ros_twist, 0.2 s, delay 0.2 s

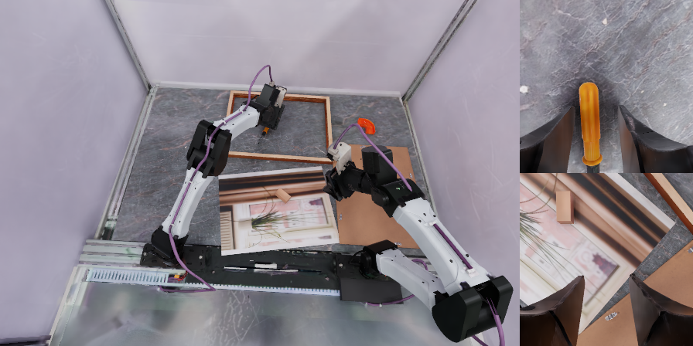R 219 -168 161, 49 57 -66, 76 -65 0, 43. L 557 19 18, 61 -25 -75, -38 -93 0, 40. Camera -166 33 910, 48 2 -88, 6 -100 1

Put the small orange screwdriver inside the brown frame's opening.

right_twist: {linear: {x: 0.000, y: 0.000, z: 0.000}, angular: {x: 0.00, y: 0.00, z: 0.00}}
right_gripper: {position: 0.043}
left_twist: {linear: {x: -0.070, y: 0.053, z: 0.096}, angular: {x: 0.05, y: 0.09, z: 0.01}}
left_gripper: {position: 0.040}
